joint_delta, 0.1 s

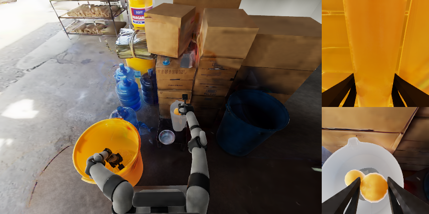R joints -68 8 -32 -32 59 39 11, 716 -210 506, 74 -5 -67, -5 -100 1, 44. L joints -60 43 -104 -53 -25 -27 -24, 372 362 186, 1 1 -100, -69 73 0, 47. Camera -94 -10 1414, 67 -1 -74, -3 -100 -1

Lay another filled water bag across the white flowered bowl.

R520485533513450491488456 L499498502501502499498455
